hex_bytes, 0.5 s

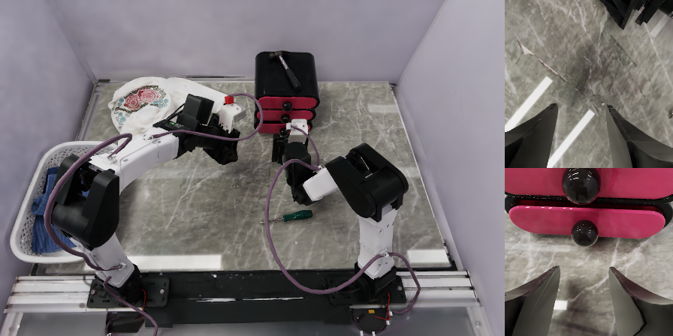R 125 818 567, -6 24 97, 100 0 6, 55. L -50 744 488, 62 69 38, 65 -17 -74, 53. Camera 860, 2 86 50, 100 -2 0

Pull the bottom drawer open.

8537CA9FA8138047F652D7F48018037FF7F87FC589
